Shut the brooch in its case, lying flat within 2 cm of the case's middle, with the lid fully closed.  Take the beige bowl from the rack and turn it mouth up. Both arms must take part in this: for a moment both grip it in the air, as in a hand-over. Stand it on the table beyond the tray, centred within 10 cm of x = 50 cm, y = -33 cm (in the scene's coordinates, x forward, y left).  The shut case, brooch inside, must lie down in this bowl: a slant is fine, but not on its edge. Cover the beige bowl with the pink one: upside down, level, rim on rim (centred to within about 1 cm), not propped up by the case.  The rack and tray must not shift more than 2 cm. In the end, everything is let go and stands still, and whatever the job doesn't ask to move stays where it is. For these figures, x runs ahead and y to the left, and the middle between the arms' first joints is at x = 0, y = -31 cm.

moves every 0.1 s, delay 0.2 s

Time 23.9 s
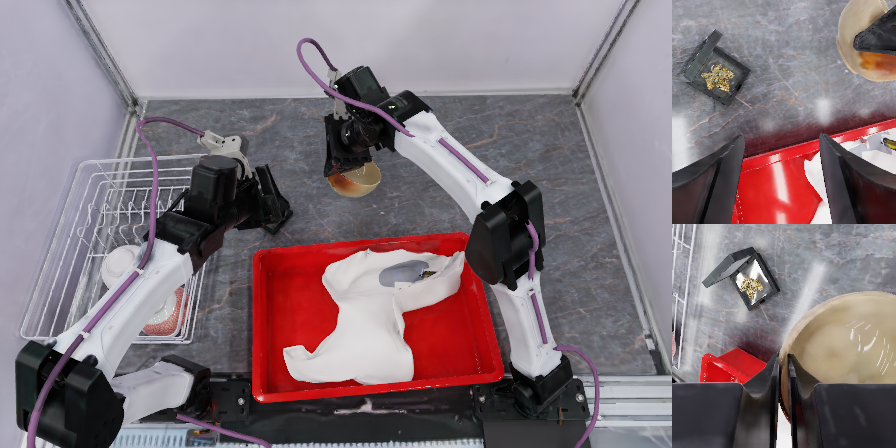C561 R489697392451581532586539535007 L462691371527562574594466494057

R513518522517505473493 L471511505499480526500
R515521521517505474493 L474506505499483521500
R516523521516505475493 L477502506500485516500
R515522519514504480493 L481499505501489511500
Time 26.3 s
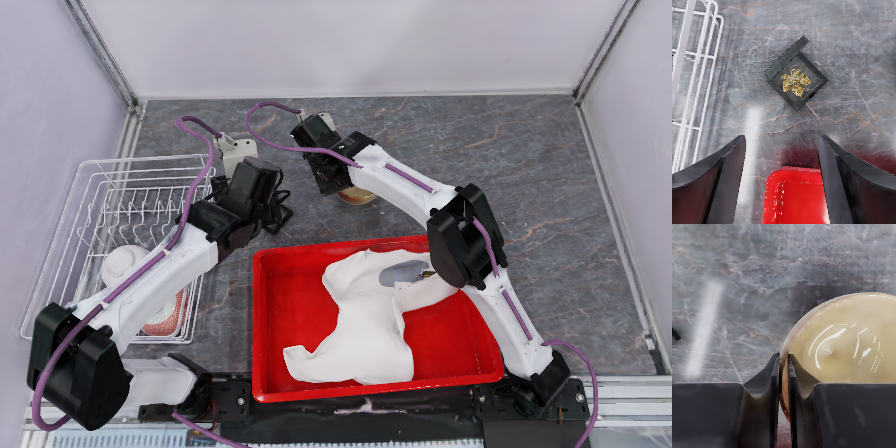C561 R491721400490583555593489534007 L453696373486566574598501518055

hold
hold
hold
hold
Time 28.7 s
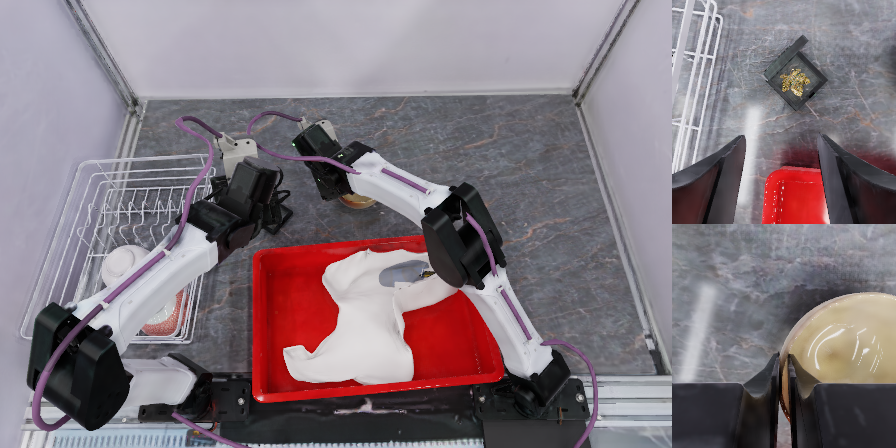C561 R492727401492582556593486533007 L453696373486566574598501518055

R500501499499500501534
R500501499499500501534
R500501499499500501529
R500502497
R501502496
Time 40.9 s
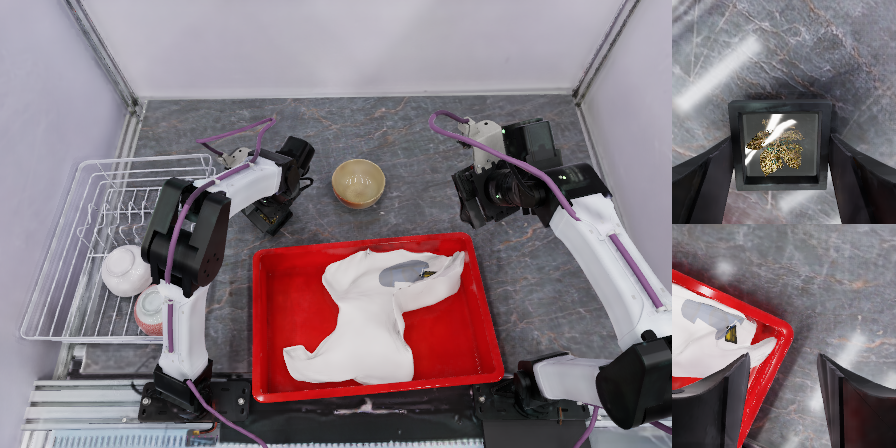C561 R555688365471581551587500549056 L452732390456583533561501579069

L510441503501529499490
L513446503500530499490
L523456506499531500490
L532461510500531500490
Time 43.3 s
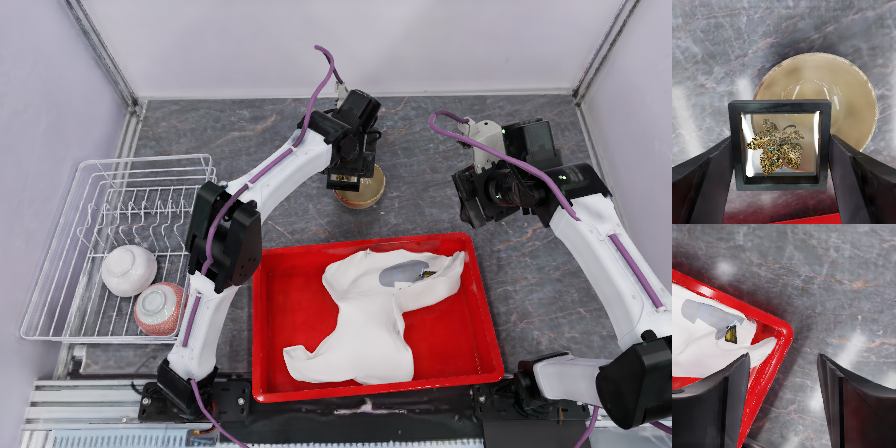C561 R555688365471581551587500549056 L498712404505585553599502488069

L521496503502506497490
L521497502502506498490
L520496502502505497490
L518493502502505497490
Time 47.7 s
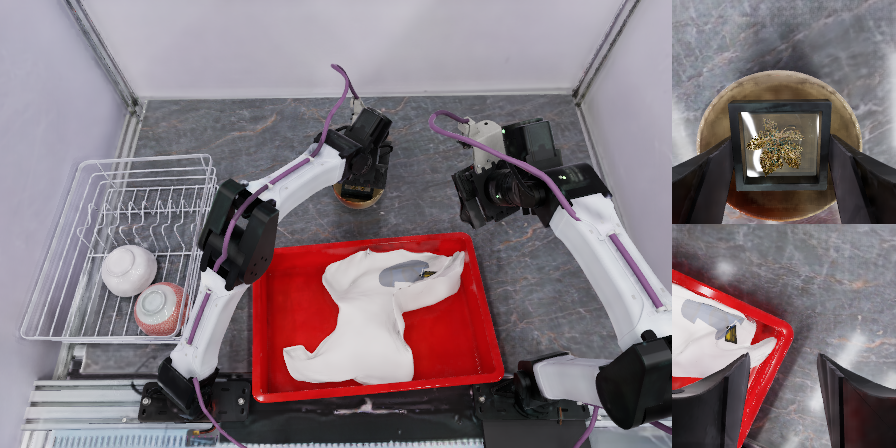C561 R555688365471581551587500549056 L505724405510583555598500482069

L499498499
L499498500
L499498499
L499498499
L499498499
L499498500
L499498500
L500498500
L500498499500500500514
L500498500500500500509
L499498500500500500508
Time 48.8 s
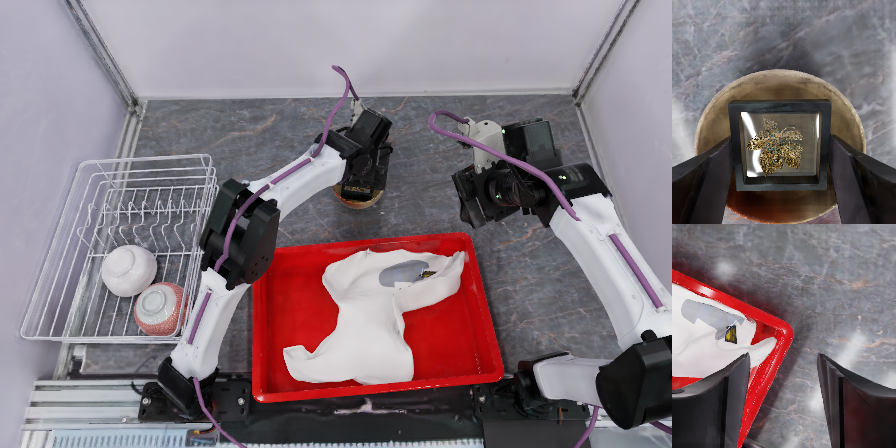C561 R555688365471581552587500549056 L505724405510583554598500482069

L500498500
L501497501
L501497501
L501494501
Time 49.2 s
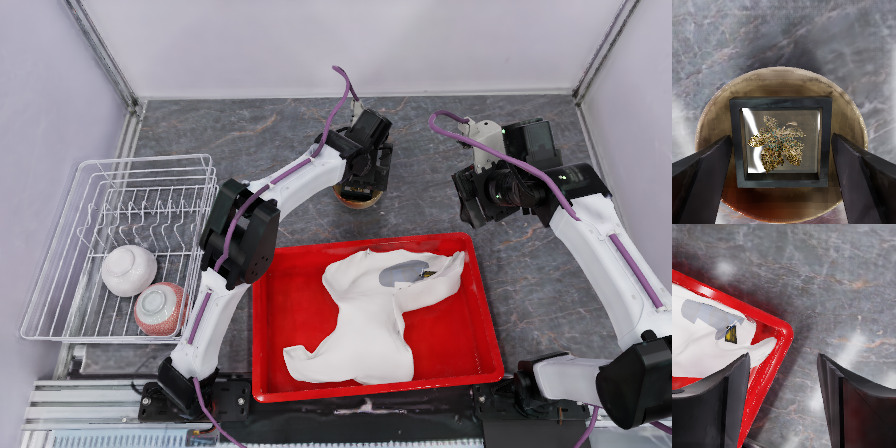C561 R555688365471581552587500549056 L504724405509584554598501482077

L501491501
L501482501
L501473502
L498458501
L494449497
L485442489
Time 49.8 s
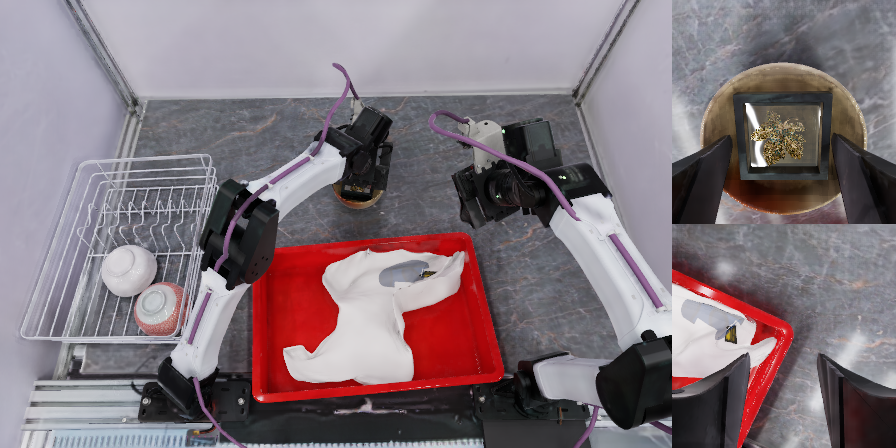C561 R555688365471581552587500549056 L504722405509584553598501482077

L479434484
L471439480
L466451478
L468472478
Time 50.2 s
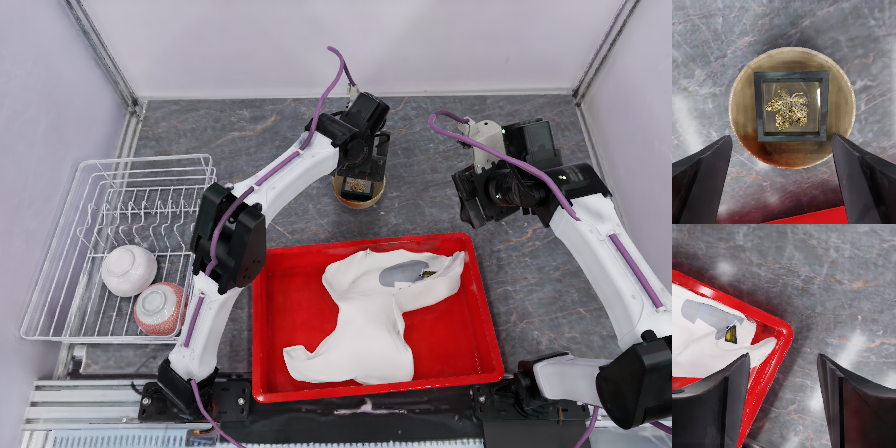C561 R555688365471581552587500549056 L500706401509584554598501482077

L468489476
L468498475497501500500
L469500475
L469493478
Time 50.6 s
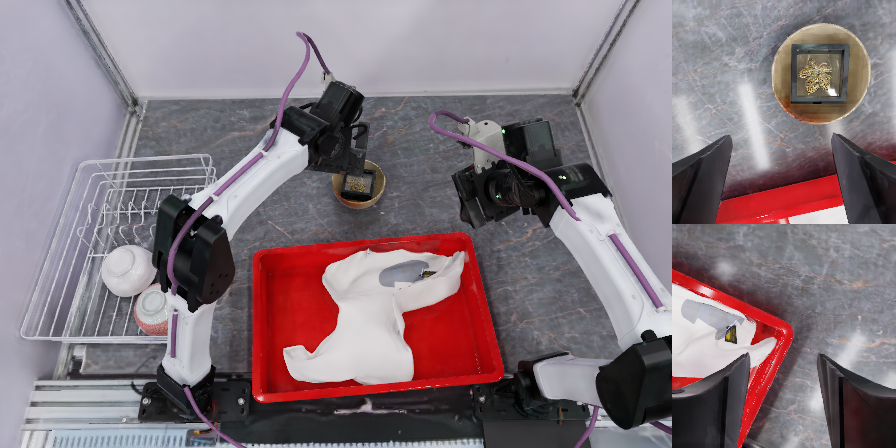C561 R555688365471581552587500549056 L490698395508583554598501483077

L470488480503501497500
L471490480503501497500
L470491480503501497495
L470494480502501497495
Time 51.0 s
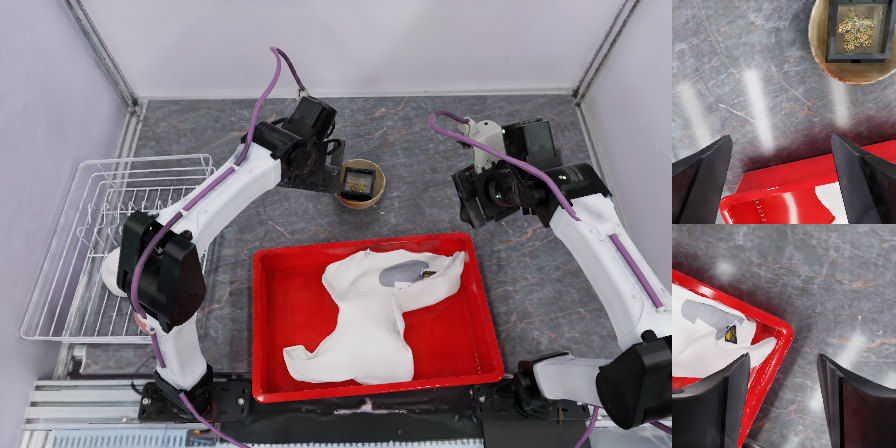C561 R555688365471581552587500549056 L478698386507585552598503483077

L470496480501501497500
L470496480501502497500
L470496479501502497500
L471498479501502498500
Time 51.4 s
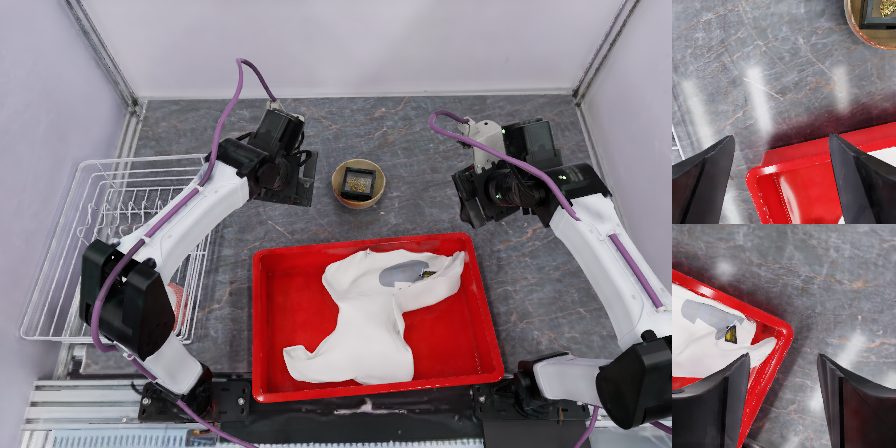C561 R555688365471581552587500549056 L467696378507585552599502484073

L471498478501502498500
L470499477501503498500
L470500476500503498500
L469500475499503499495
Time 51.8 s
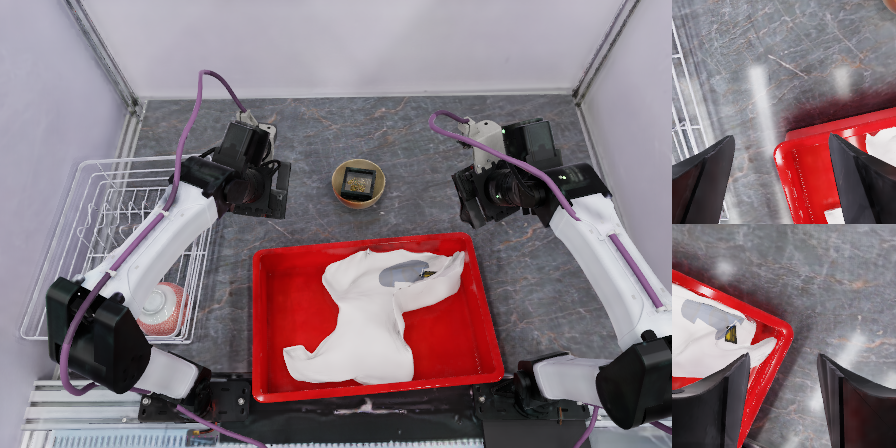C561 R555688365471581552587500549056 L456694371507584553599502485073

L469501474498503499495
L470504473497503499500
L469505471496503499500
L469505470496504499500
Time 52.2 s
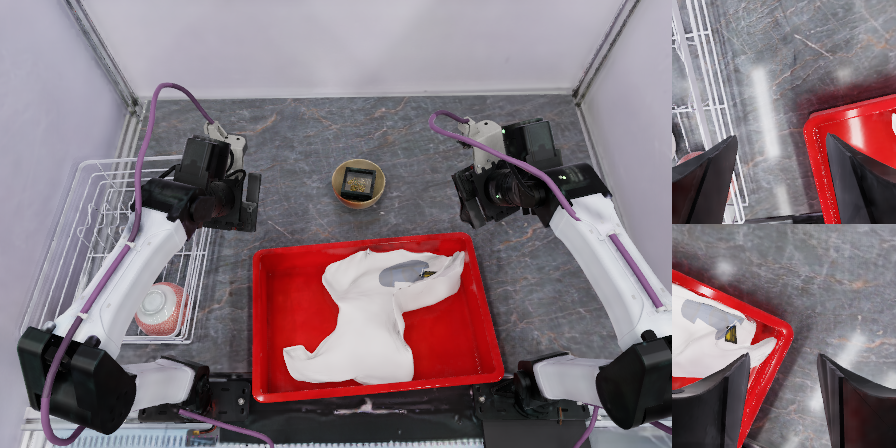C561 R555688365471581552587500549056 L443692363506583555599502486068

L471505471496505499500
L471506471496505499500
L472506470496505499500
L474506471496506498500
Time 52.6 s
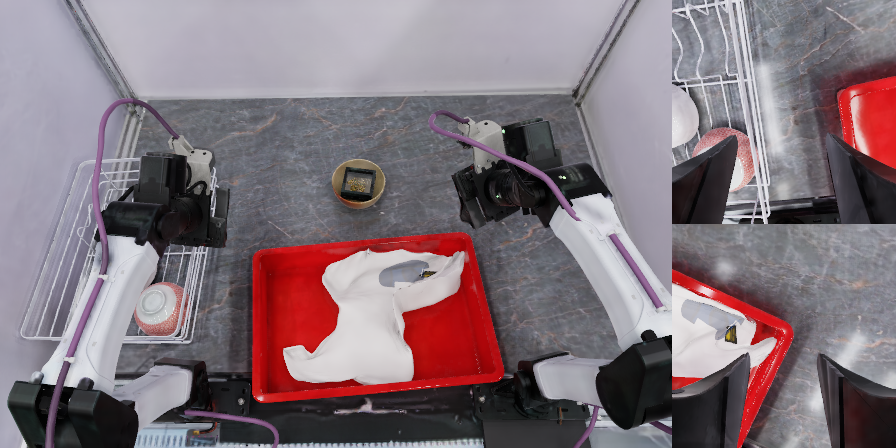C561 R555688365471581552587500549056 L432691356505583555599502487068

L474507471496506498500
L474509471496507497500
L478511474496507497500
L479517474496508497495
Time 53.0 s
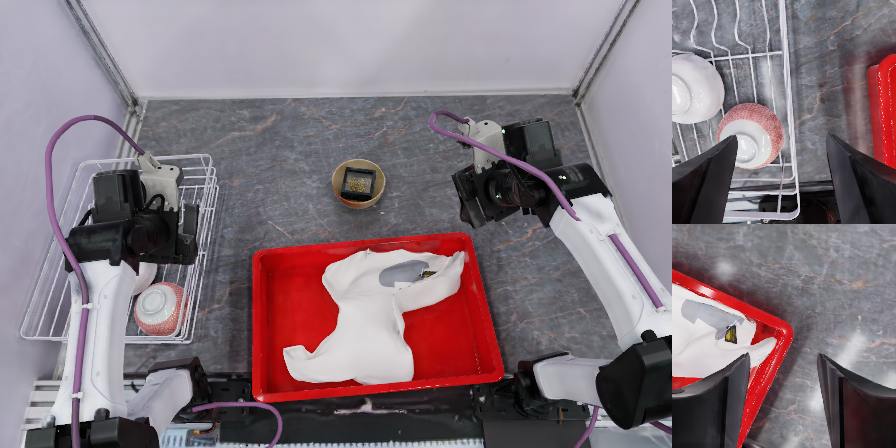C561 R555688365471581552587500549056 L418690347503583555599503490068

L482522477497509496495
L487522481498509496500
L492524486499509496500
L499523492500509496500
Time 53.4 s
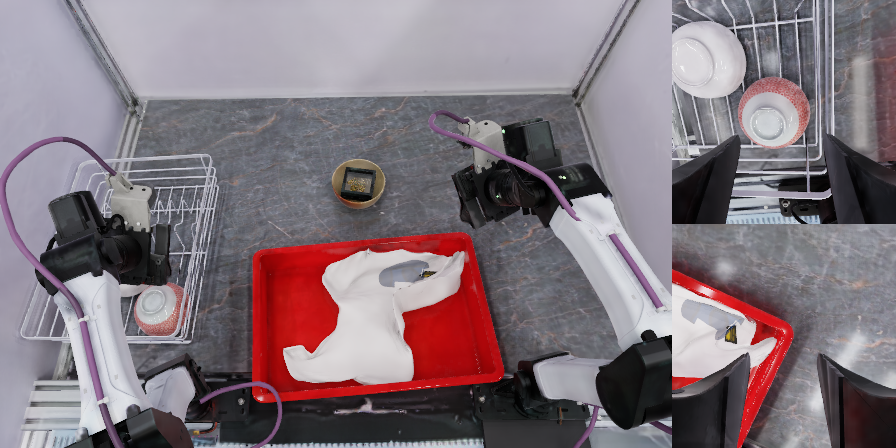C561 R555688365471581552587500549056 L409693339502585553599504491064

L501523495501508496500
L499520498502506496500
L498516502503505497500
L500512504503504497500
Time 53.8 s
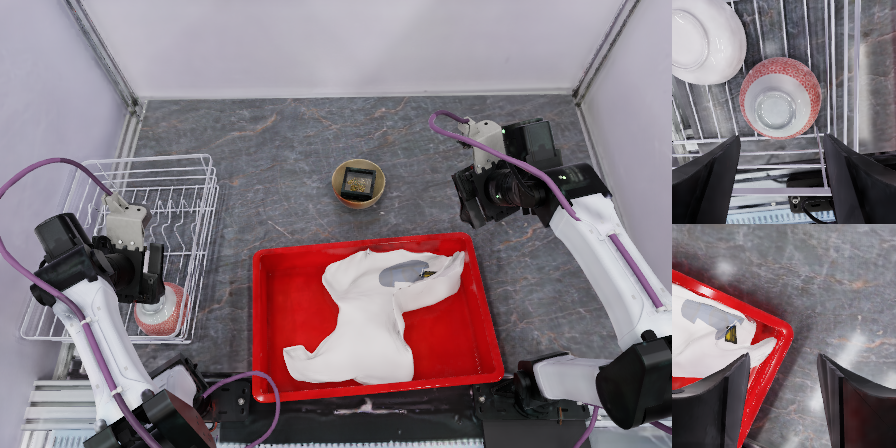C561 R555688365471581552587500549056 L406701334505587550599502487064

L501510505503504497500
L501510505503503496500
L501511504503503496500
L501512504503503496500
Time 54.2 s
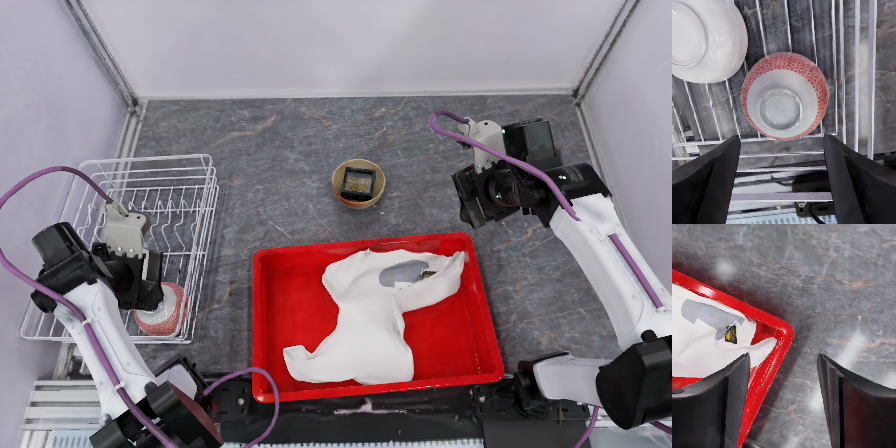C561 R555688365471581552587500549056 L405703333505586550599503485064

L502512504502503496500
L503509505502502496500
L504506506502502496500
L505505506502502495500
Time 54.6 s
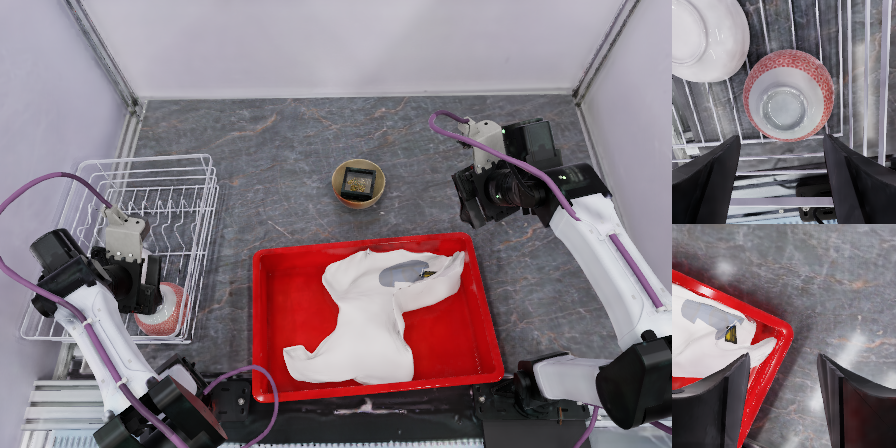C561 R555688365471581552587500549056 L403705333505586550599503484064

L505505505502502495500
L506505505502502495500
L505505505502502495500
L505505504501501496500
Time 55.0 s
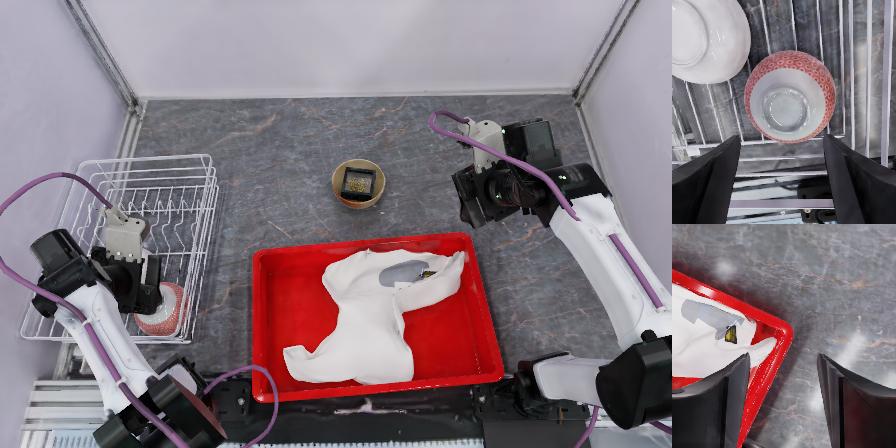C561 R555688365471581552587500549056 L403705333505586551599503484064

L503503503501501497500
L502501502
hold
hold
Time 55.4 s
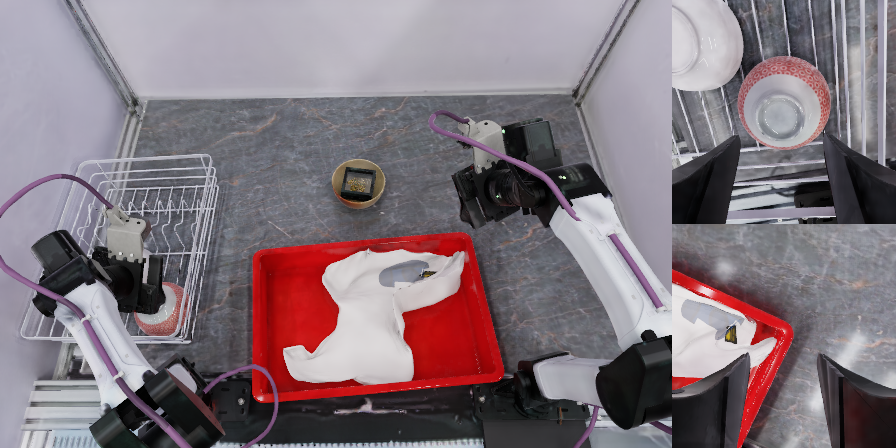C561 R555688365471581552587500549056 L405707334509585552598500483064

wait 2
L499505499
L499510499500499498500
L498515500500500497500
L498515501501500496500
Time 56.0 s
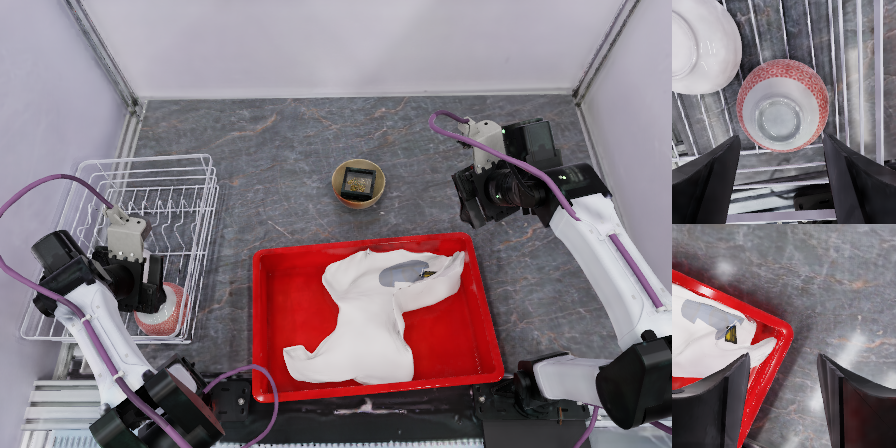C561 R555688365471581552587500549056 L405708334510585552598499483064

L498513503502501497500
L498510504503501498500
L498508504503501499500
L498507504
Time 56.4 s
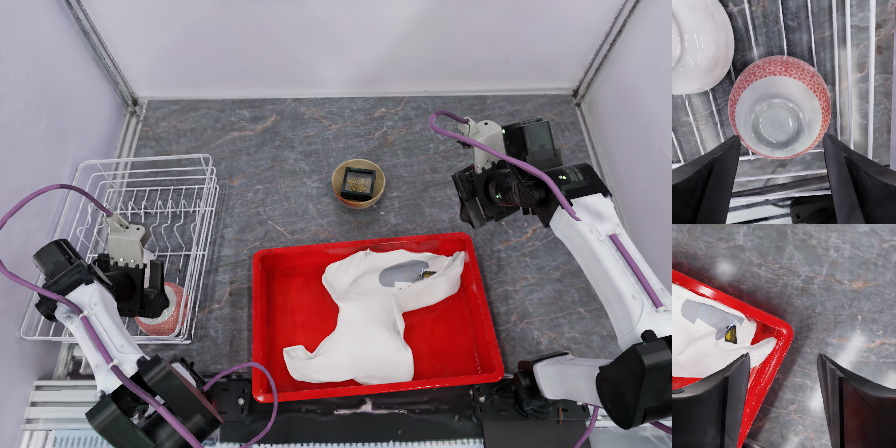C561 R555688365471581552587500549056 L405713333513585551599494484064

L498507503502501499500
L499508502
L499506502501501499500
L500503502
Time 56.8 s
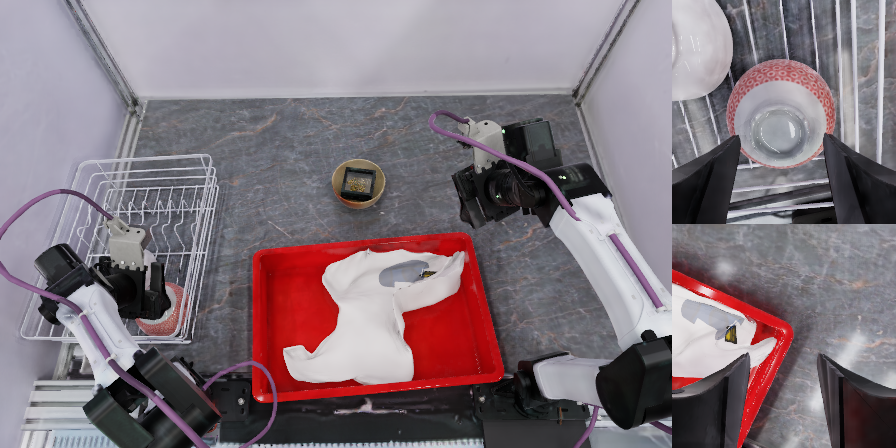C561 R555688365471581552587500549056 L404716334515584553598493484064

L499500502
hold
hold
hold
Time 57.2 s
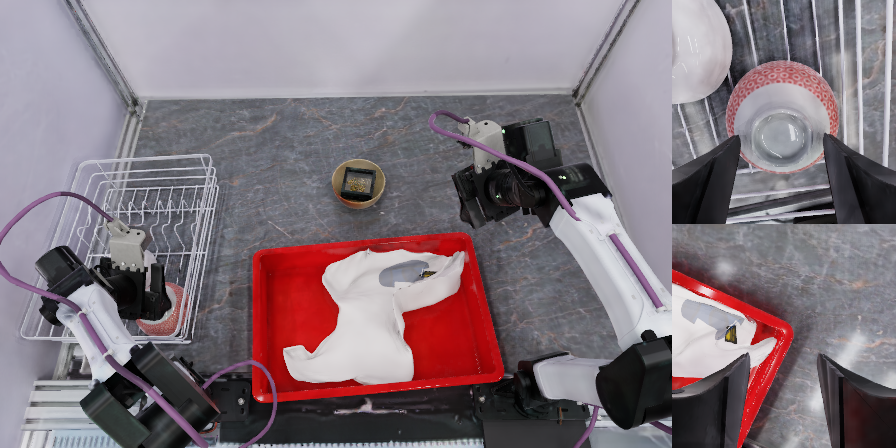C561 R555688365471581552587500549056 L404717334515583553598492483064

hold
L500499500501500499460
L500499500500500499460
L500499500500500500460
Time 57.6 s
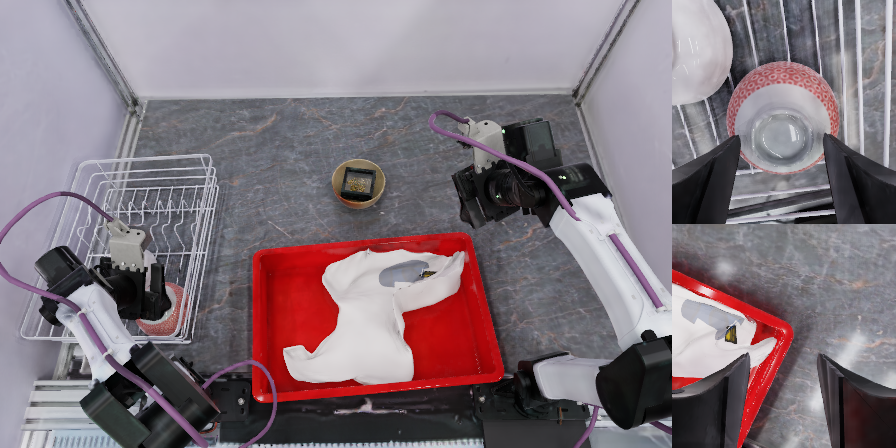C561 R555688365471581552587500549056 L404717334516583553598492483058

L501500500500500500460
L500500500500500500460
L500500499499500500460
hold
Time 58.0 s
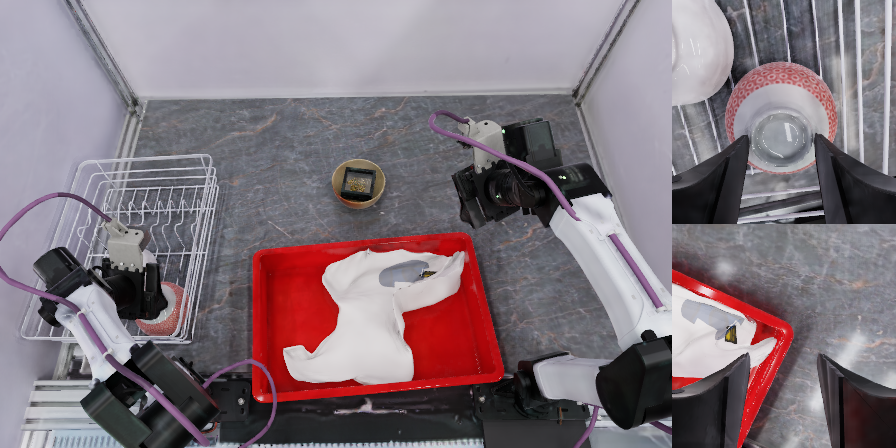C561 R555688365471581552587500549056 L404717335516583554598492483050

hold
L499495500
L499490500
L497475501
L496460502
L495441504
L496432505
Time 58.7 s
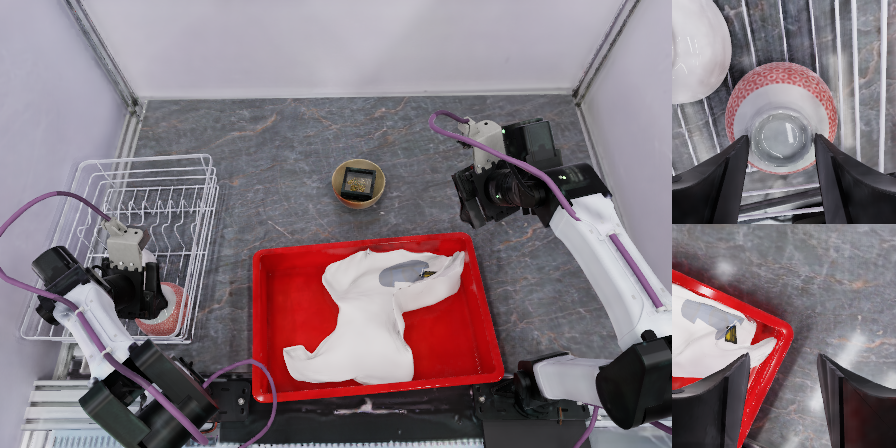C561 R555688365471581552587500549056 L404715334517583553598490483050

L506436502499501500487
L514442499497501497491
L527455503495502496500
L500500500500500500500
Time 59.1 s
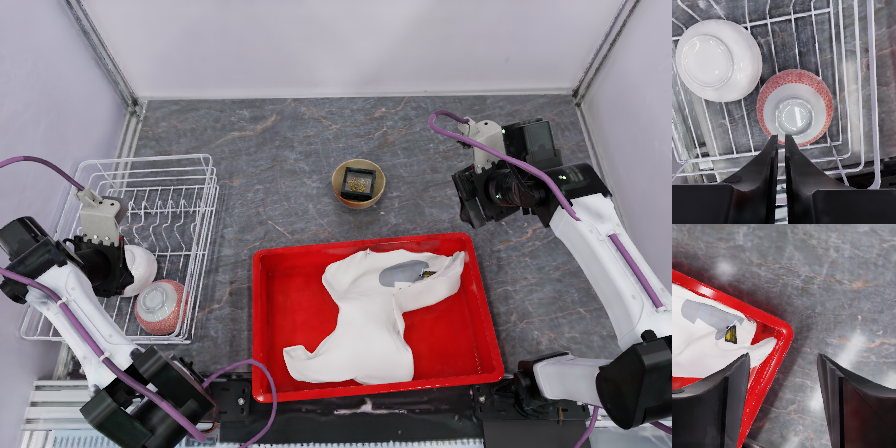C561 R555688365471581552587500549056 L400694338513581557598497482002

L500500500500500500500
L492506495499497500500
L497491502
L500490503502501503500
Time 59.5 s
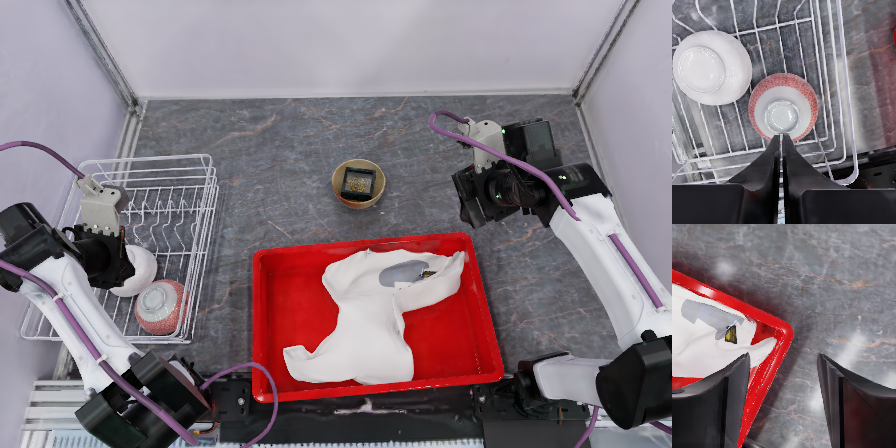C561 R555688365471581552587500549056 L403690339516581556598494481000

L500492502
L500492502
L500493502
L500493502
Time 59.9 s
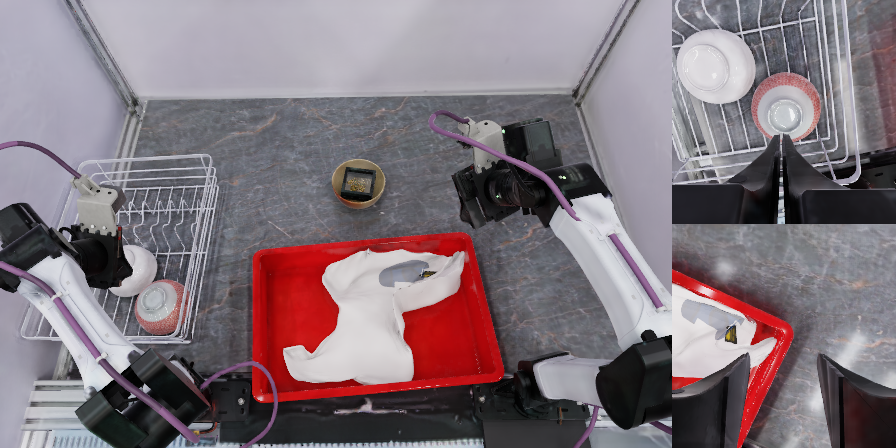C561 R555688365471581552587500549056 L402690339516581556598494481000

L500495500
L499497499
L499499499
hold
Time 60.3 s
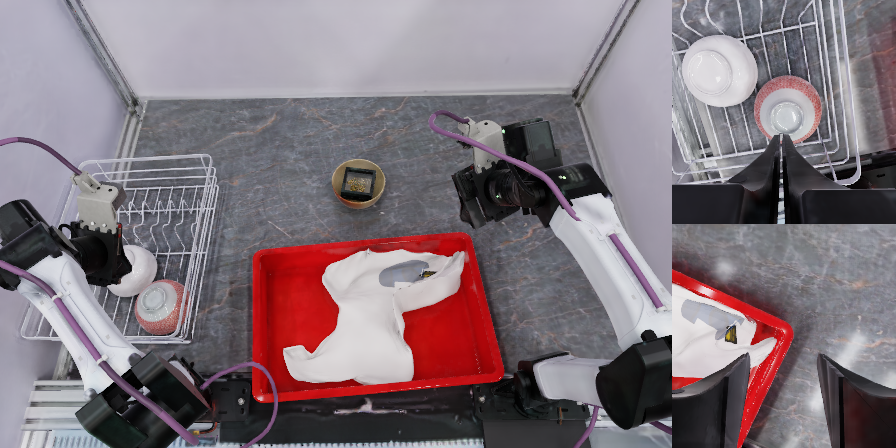C561 R555688365471581552587500549056 L403688340515580557598497479000

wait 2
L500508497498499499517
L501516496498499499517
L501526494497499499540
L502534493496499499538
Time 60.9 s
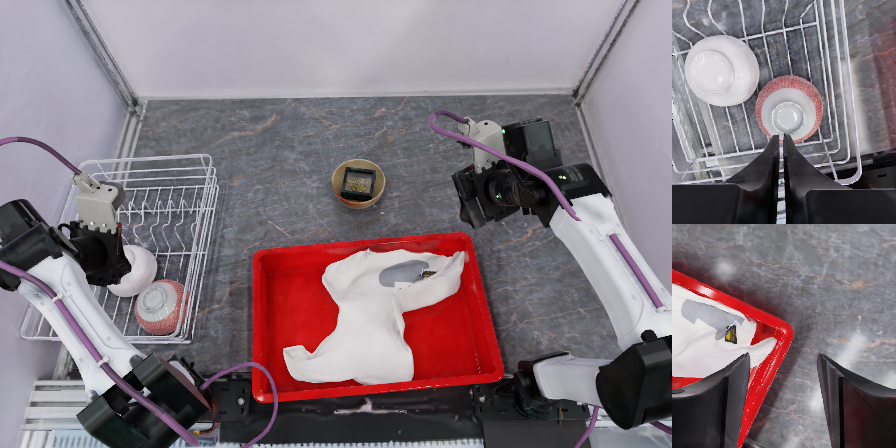C561 R555688365471581552587500549056 L402688340514581557598497480015

L500534495497498499530
L498528497498498500510
L498523499
L498518500
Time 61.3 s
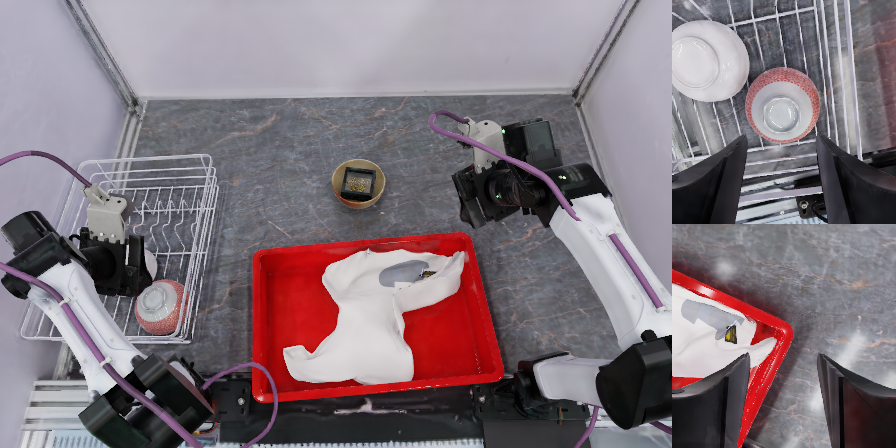C561 R555688365471581552587500549056 L404695337516582554598494480053

L498517500500499500511
L498516500499499500511
L499517499499499499507
L499518498
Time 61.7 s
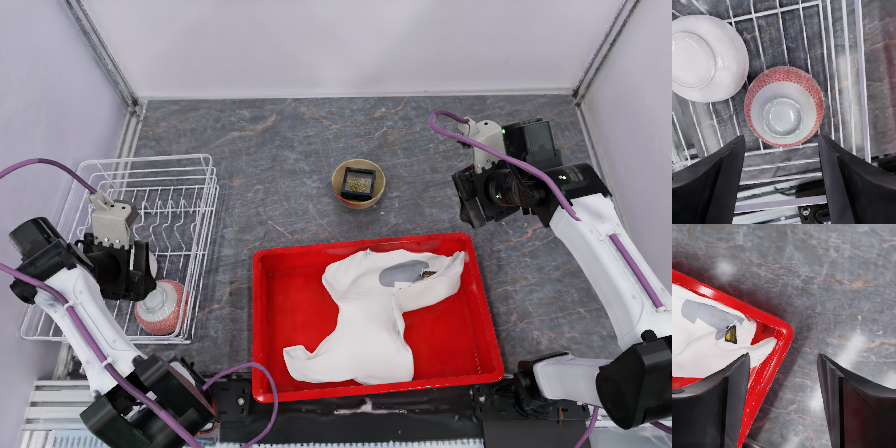C561 R555688365471581552587500549056 L403699337515583554598495481060

L500519498
L500516498
L500512499
L499509499
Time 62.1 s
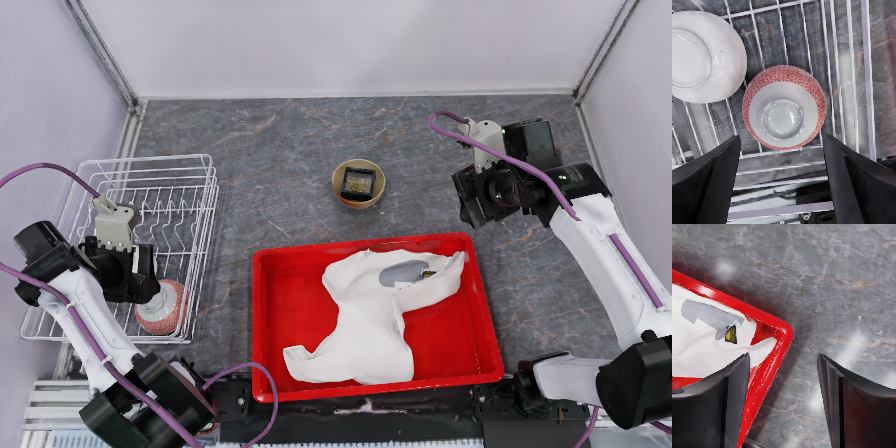C561 R555688365471581552587500549056 L404702337515583554598495481063

L499508499
L500508499
L500508499
L501507499
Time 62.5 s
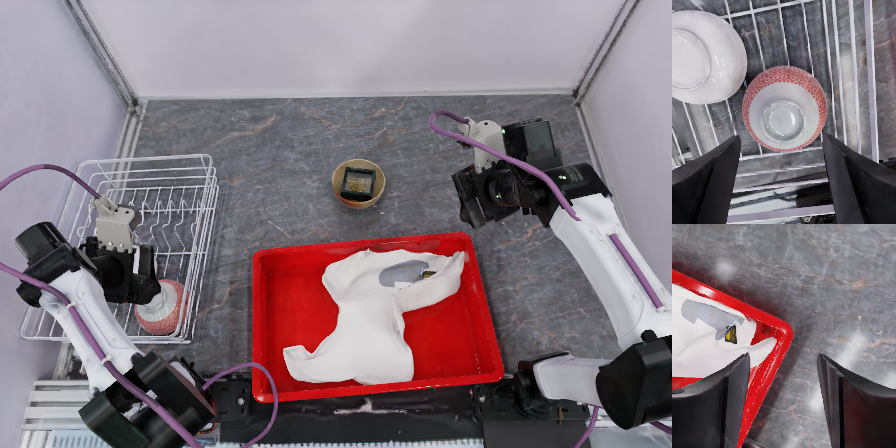C561 R555688365471581552587500549056 L403703337515583554598495481063

L500505499
L500502500
hold
hold
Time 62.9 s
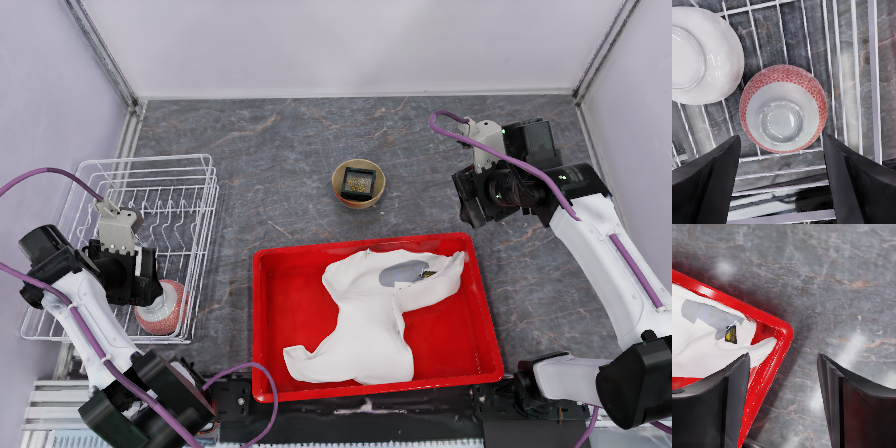C561 R555688365471581552587500549056 L404705337515583553598494481063

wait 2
L500503499
L500507499
L500514498499499499500
L500517499
L500513500
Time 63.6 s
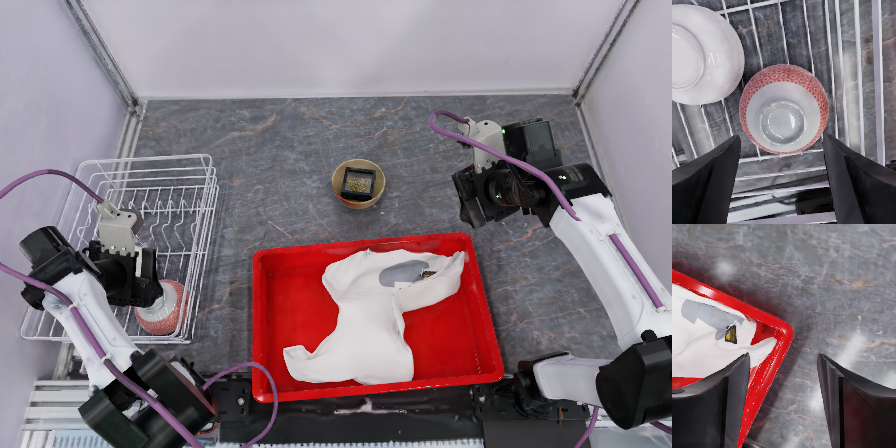C561 R555688365471581552587500549056 L404707336516583553598493481063

L499512501500499500500
L498510501
L498511501
L499510500
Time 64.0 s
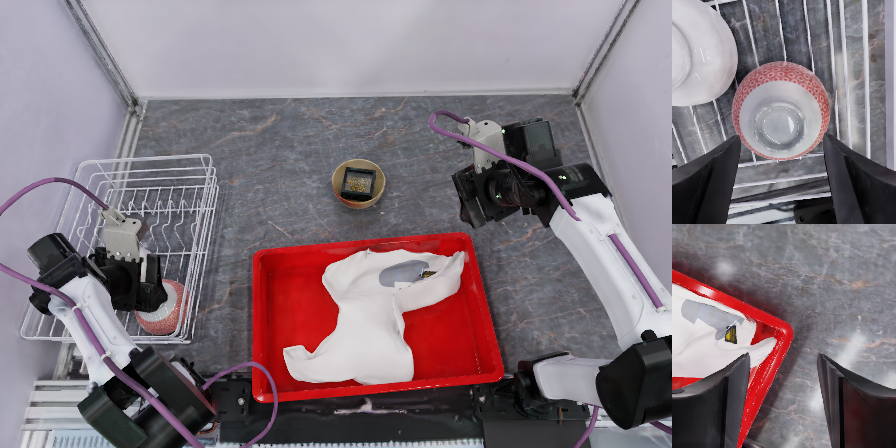C561 R555688365471581552587500549056 L404711336516584553598493482063

L499509501
L499509501
L499509501
L499507501
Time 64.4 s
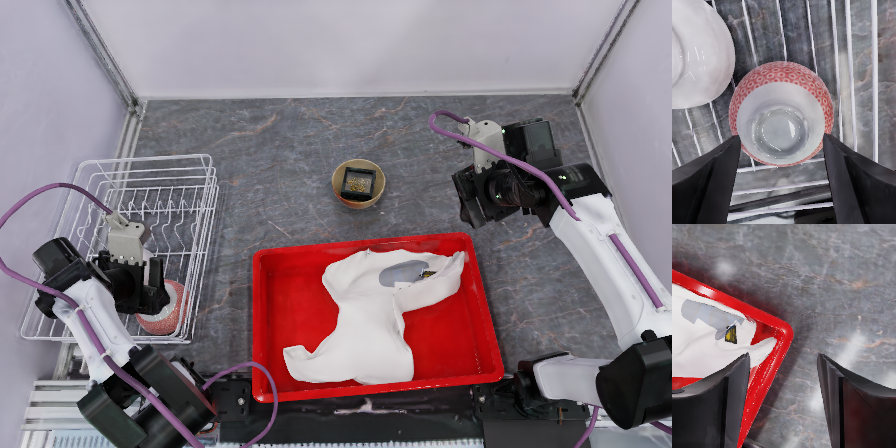C561 R555688365471581552587500549056 L404714336516584553598493482063

L499506501
L499504501
L499503501
L500502500
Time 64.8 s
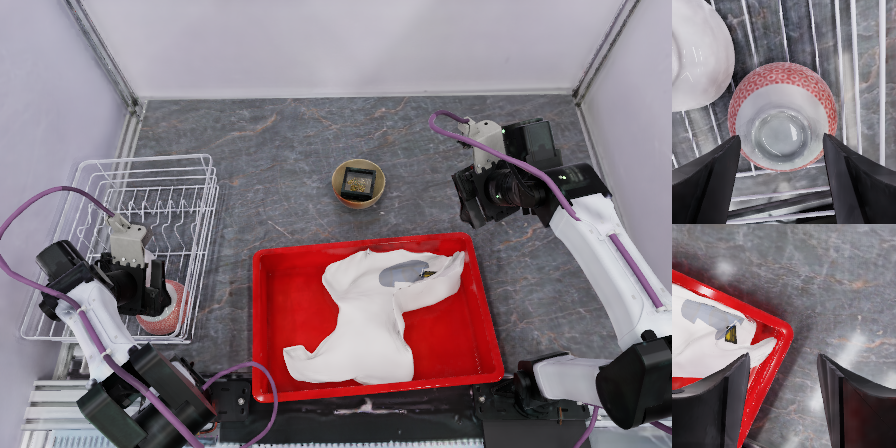C561 R555688365471581552587500549056 L404716336515583553598493482063

L500502500
L501502499
L501502499
L501502499
hold
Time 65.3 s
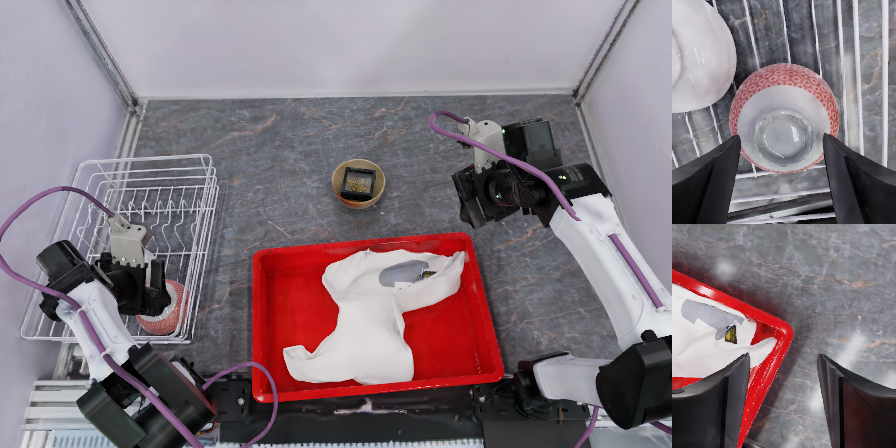C561 R555688365471581552587500549056 L404716336515583553598494482063

hold
hold
hold
hold
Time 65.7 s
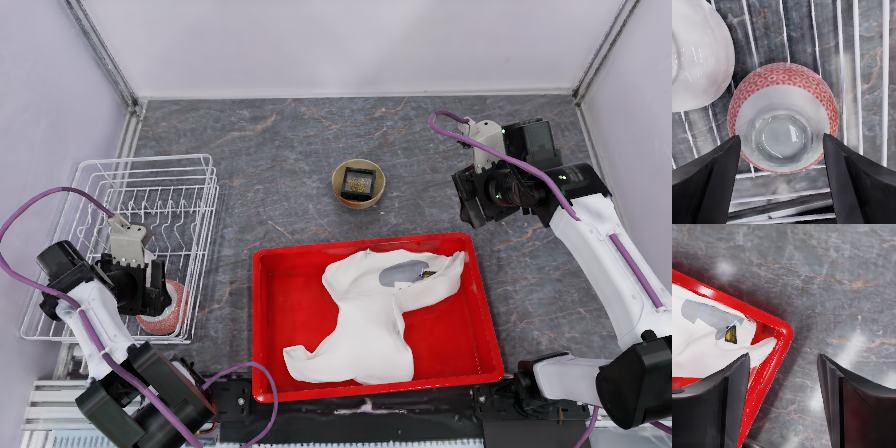C561 R555688365471581552587500549056 L404716336515583553598493483063

L500500500499500500460
L500500500499500500460
L500500500499500500460
L499500500500500500460
L499500500500500500460
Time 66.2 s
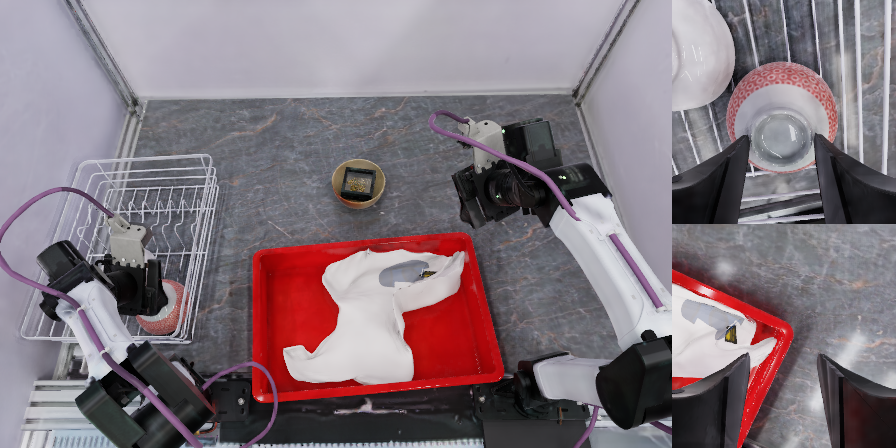C561 R555688365471581552587500549056 L404716336515584553598493483049

L499500500500500500460
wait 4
L500497500
L499494500
L498487500
L498481500
